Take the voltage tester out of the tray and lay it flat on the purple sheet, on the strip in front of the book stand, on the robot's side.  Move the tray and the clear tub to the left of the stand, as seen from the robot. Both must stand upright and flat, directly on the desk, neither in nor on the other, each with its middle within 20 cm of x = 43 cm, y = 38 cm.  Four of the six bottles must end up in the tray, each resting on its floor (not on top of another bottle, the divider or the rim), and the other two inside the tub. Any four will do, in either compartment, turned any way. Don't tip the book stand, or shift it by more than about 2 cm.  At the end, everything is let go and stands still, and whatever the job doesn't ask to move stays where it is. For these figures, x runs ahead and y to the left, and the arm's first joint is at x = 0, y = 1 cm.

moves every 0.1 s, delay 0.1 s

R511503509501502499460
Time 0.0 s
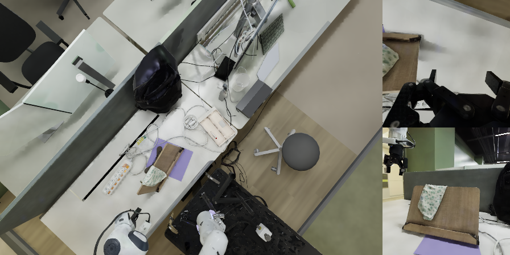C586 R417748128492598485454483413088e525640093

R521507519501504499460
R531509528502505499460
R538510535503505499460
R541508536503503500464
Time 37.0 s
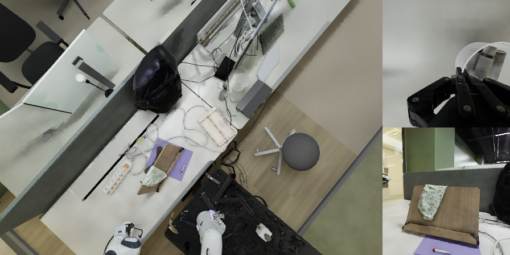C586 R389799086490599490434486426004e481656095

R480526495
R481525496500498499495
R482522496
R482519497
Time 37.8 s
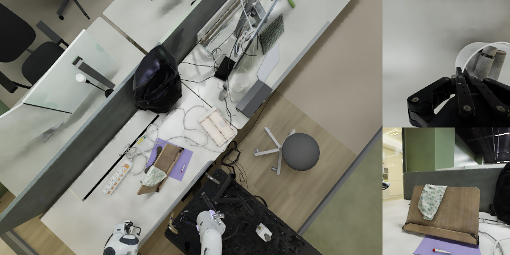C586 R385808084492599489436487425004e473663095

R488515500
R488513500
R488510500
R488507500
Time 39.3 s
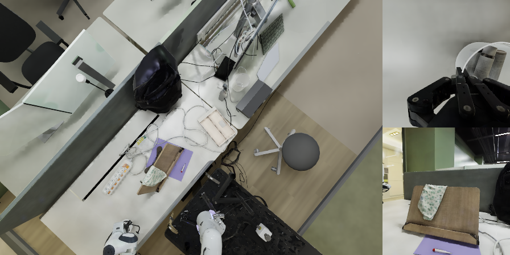C586 R381812084491599490437486424004e469667095

hold
hold
hold
R502499500500499500517
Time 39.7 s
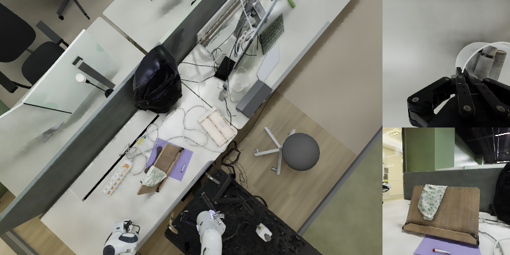C586 R381812084491599490436486424004e469667095

R502498500500499500517
R502494501500499500517
R503490501500499500507
R509472506
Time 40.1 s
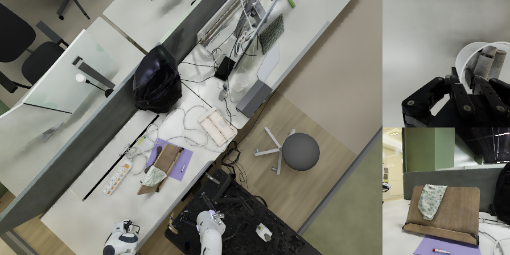C586 R381812084491599490436486424022e470666095

R516455511
R530457520500500498500
R542465526
R550478529500499497500
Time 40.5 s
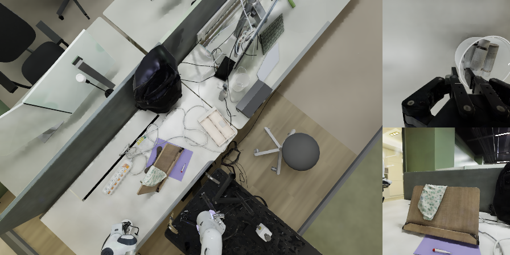C586 R382803087489599491436486425022e475661096

R554488529499499497500
R553493527499499497500
R550493525
R548492525
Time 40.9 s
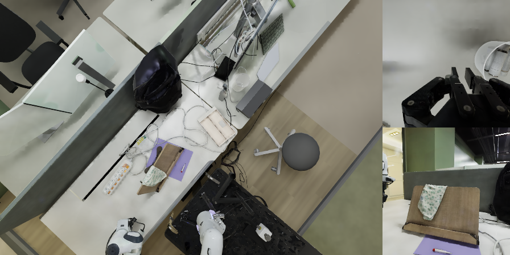C586 R395800097492599492434488425022e483655098

R547492525499499500500
R546491526
R545492527499500500500
R544492528
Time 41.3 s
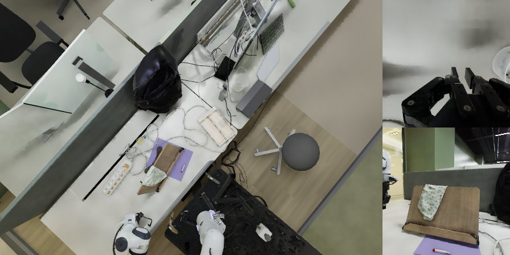C586 R407799106493599492434489426022e490650100

R542492528
R542492529500500500500
R541492530
R540492531
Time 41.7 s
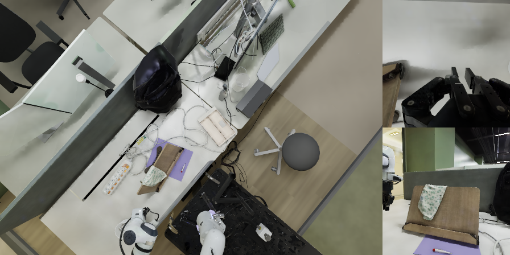C586 R419798115494600492432490427022e496647101

R540492532
R540493533500500501500
R539493533
R539493533
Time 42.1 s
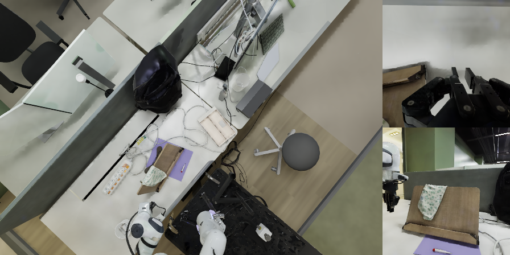C586 R429798125495600493432491428022e502645102

R538493534
R537493533
R537493534500499501500
R537494533
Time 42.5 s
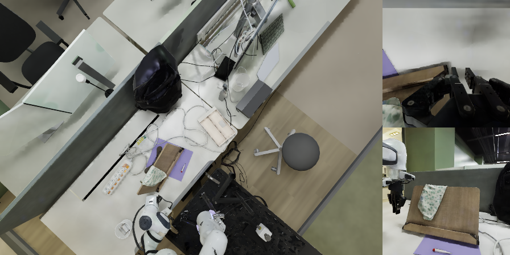C586 R440797136495600493431492428022e507644104

R536494533
R536494533500499500500
R536494534
R536494534
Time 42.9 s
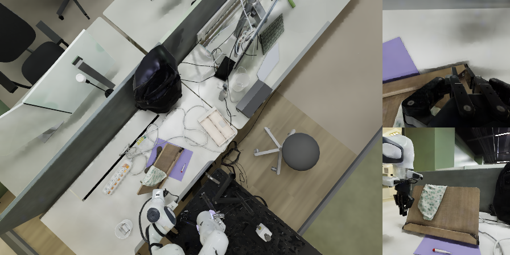C586 R450797147495600494430492429022e511643105

R536494534499499500500
R537494534
R536494533
R536494533
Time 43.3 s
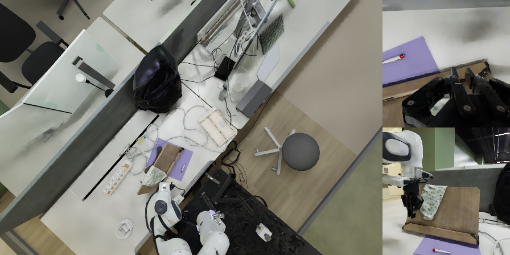C586 R460796158495600496429493430022e513643107

R535494533499498499500
R534494533
R533493535
R533494536498499500500
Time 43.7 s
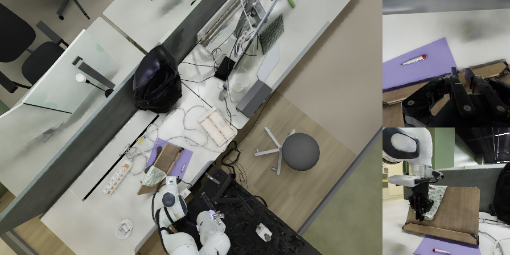C586 R470796168495600496428494431022e516642109

R532494537
R532496538
R532498539499498499500
R532499539
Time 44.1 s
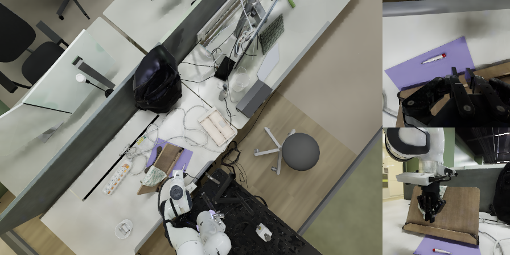C586 R480794178495600497427494432022e518643111

R533500539498498498500
R534501539498498498500
R533501540498498498500
R534501540
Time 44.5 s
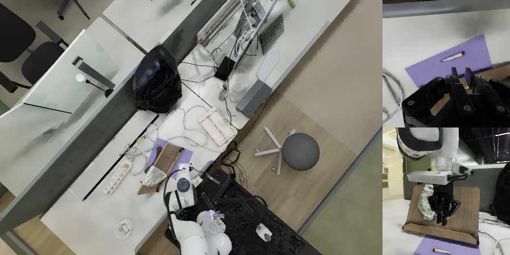C586 R489793189495600498427495432022e518643115

R533501540
R533501540498498499500
R533501540
R532501541498499500500
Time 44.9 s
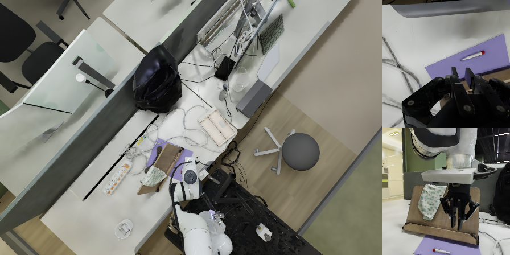C586 R500793200497600499426497432022e518645120

R531501540
R530502541
R530502541498499500500
R530502541
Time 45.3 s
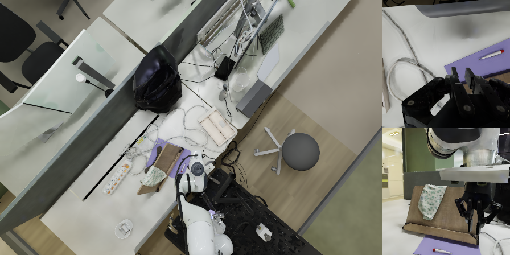C586 R510792211498600499426498433022e517647126

R530502541
R530502541
R530502541498499501500
R530503542
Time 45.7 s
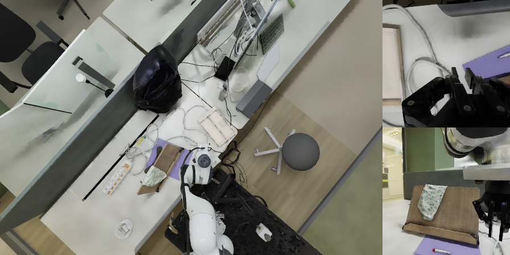C586 R519792222499600499425499434022e517650132

R530503542
R529503542
R529503543498499502500
R529503543
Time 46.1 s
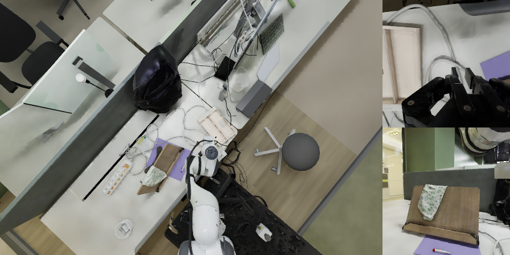C586 R529791232500600500424500434022e518654139

R528504543
R528504544499499502500
R528504544
R527504544
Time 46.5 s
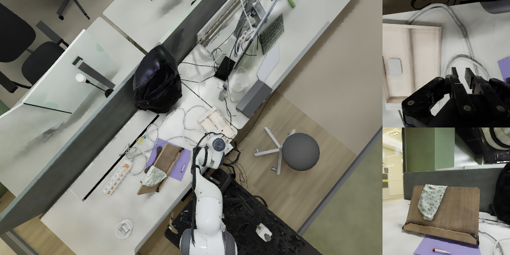C586 R539790243501600500423501436022e519660146

R527504544499499502500
R526504543
R523505541
R517505534499498502500
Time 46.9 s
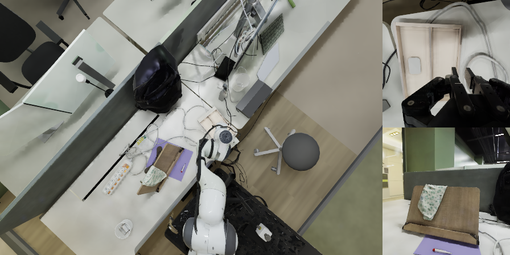C586 R549790253502600500422502437022e521666153

R512507530499498503500
R508509526499498503500
R505509523499498504500
R504509520499498504500
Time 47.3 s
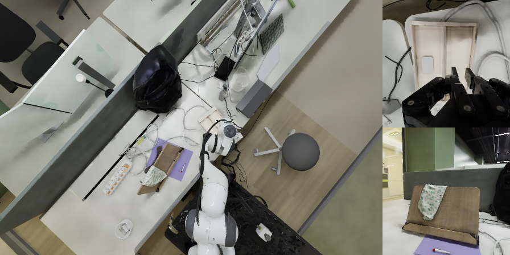C586 R555790260503600500422503438022e523670157

R502508517499497504500
R501508515499497504500
R500507514499497504500
R499507514499497504500
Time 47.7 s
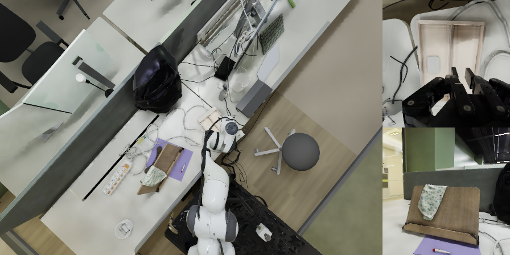C586 R558792264504600500422503438022e525674160

R499506514500498504500
R497506512500498504500
R496505509499497505500
R494505507499497505500
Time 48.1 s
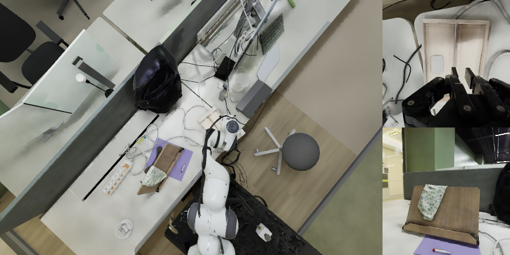C586 R560792266504600500422504438022e525676162

R494504506499497505500
R493504505499497504500
R493504505499497504500
R494503504500498504500
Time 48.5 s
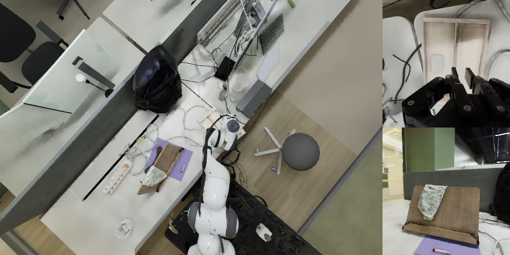C586 R559793267503600500422502437022e526677162

R497503503
R499501502
hold
hold
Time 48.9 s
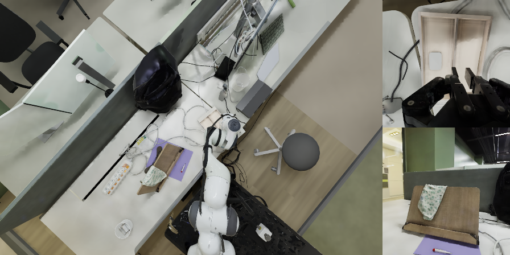C586 R558794268500600500423500436022e527678163

hold
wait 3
R497513502500500499500
R494526505501500498500
R492538509502501497500
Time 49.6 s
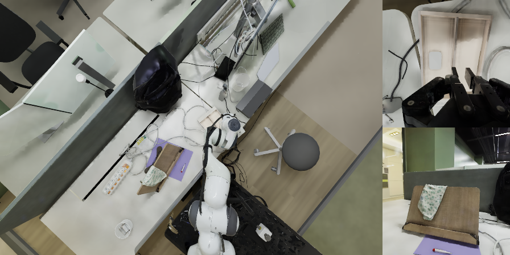C586 R558794268499600500423499436022e527679164

R492545514504501496500
R494546516504502495500
R495542515504502495500
R497533514504502496500
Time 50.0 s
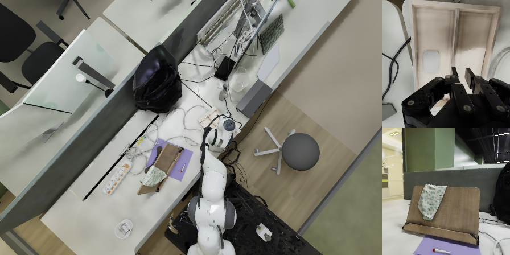C586 R555806269501600500424501435022e526685167

R499527513504502497500
R501521511503502498500
R502517510503502498500
R502515509503502498500
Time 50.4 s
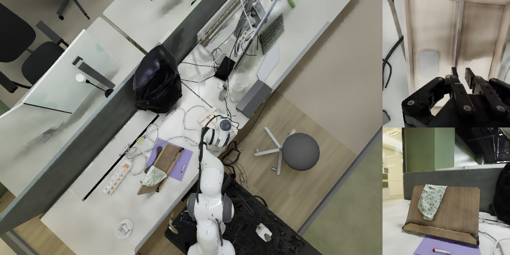C586 R554814270502600501424503435022e525690169

R502513509503502498500
R502512508503502498500
R502512508503502499500
R503512508503502499500
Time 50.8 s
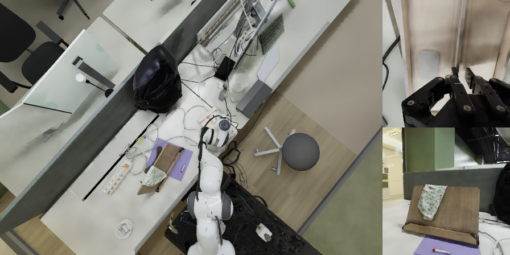C586 R554819271503600501424503435022e525693170

R503511508503502499500
R503508507503502499500
R502505507502502499500
R502502507502502499500
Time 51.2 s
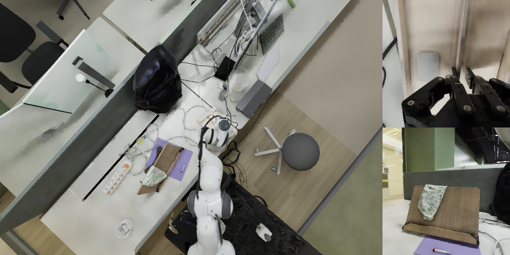C586 R554821271503600502424503435022e525695171

R502501507502502499500
R502501506502502499500
R502501505502502499500
R502502504
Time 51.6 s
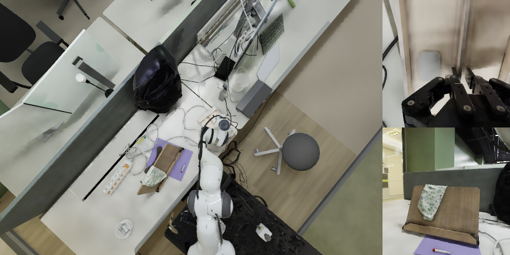C586 R554821272503600502423504436022e525696171

R501501503
R501501502
hold
hold
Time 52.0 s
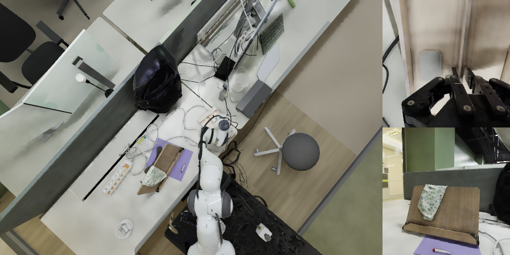C586 R554822273504600504423505437022e525696171

hold
hold
hold
R500500499500500500478
R500500499500500500478
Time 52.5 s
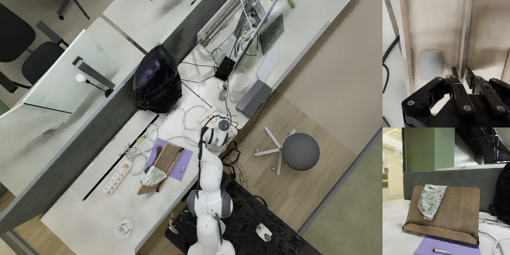C586 R554822273504600504423505437020e525696171

R500500499500500500481
R500500499500500500491
R501499499500500500495
R501499499500500500495
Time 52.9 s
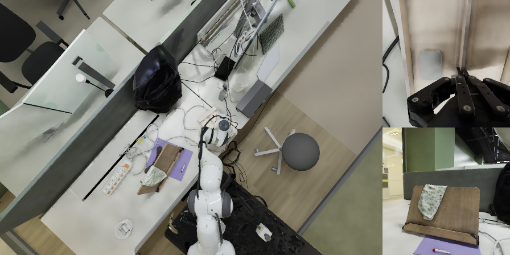C586 R554822273504600504423505437005e525696171

R501499499500500500495
hold
hold
hold
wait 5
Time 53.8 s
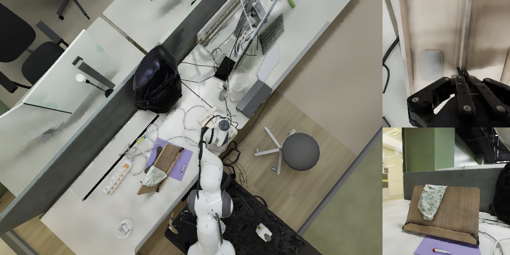C586 R555822273504600504423505437005e525696171

hold
hold
hold
hold
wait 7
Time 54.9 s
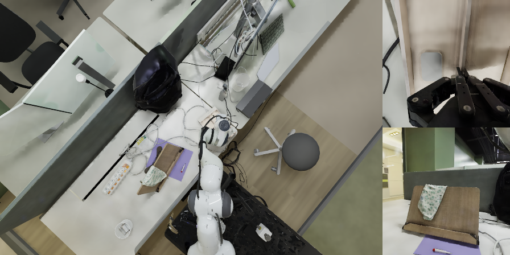C586 R555822273504600504422505437005e525696171

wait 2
R499496500
R499492500
R498474498
R497457495
R489446481
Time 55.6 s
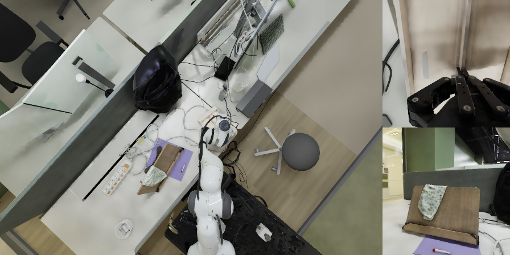C586 R555819273504600505423506437005e525693170

R481441465498499500495
R475443450497499500495
R472445440496499500495
R471448436497500500495
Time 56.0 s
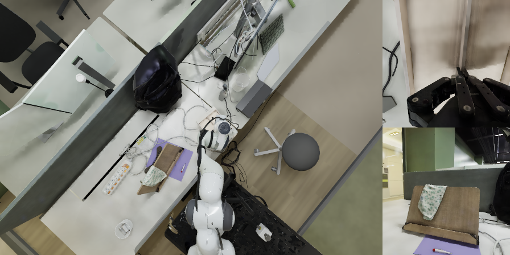C586 R550803268504600506424506435005e523680163

R473449435
R473451435498501500495
R472452436
R474459442500500500495
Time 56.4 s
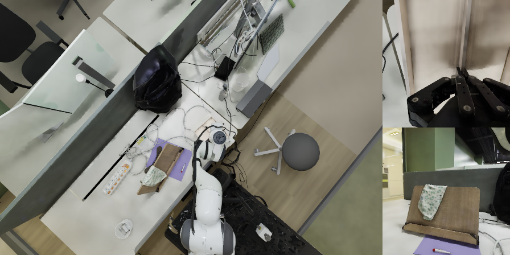C586 R541789252504600503425505434005e519663149

R475465448
R478470454
R479474457
R479476459
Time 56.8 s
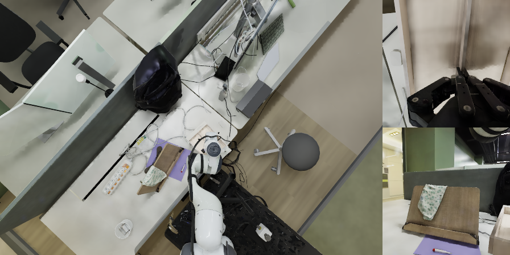C586 R532779237504600502427504432005e520652135

R479477461501502501495
R478477461
R478478462
R477478462501501501495
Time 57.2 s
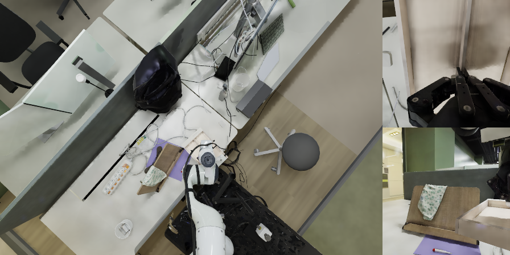C586 R524774225504600502427504432005e523646123

R476480461
R475480461
R474481460
R474482460
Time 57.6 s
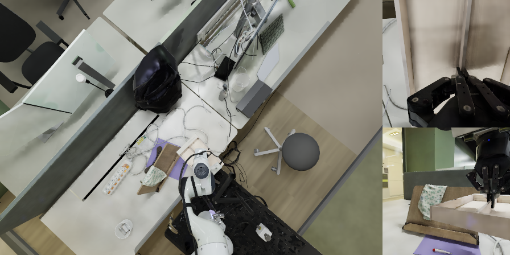C586 R517770214504600503428505431005e528642112

R473482459
R474483460499502502495
R474483460
R474484460
